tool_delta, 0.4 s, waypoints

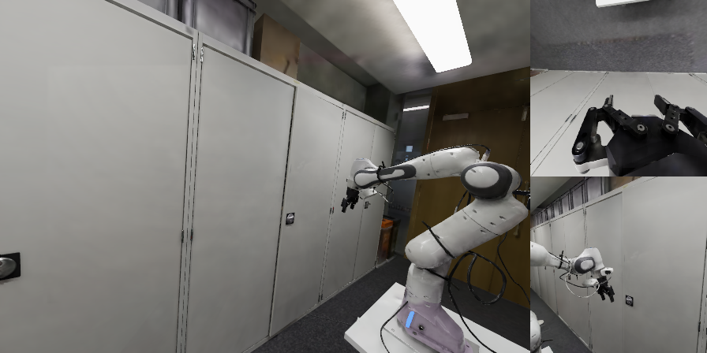R 552 266 1082, 2 96 28, -82 18 -54, 88. Camera 867, 1 9 100, 100 -9 0

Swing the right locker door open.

R376633542492474536500
